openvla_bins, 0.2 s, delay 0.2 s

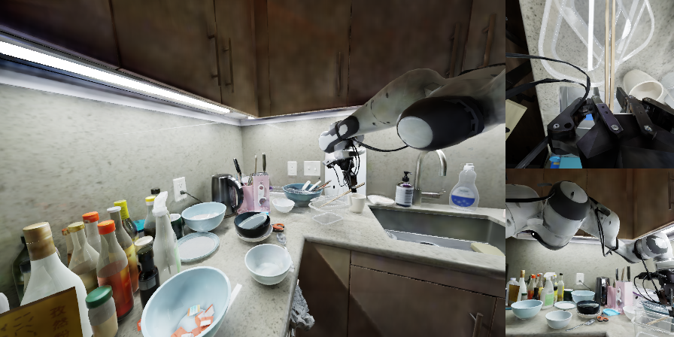R 507 106 810, 27 96 8, 26 -15 95, 37. Camera 572, -5 -99 -15

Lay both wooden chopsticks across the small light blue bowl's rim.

128 128 128 128 128 128 96
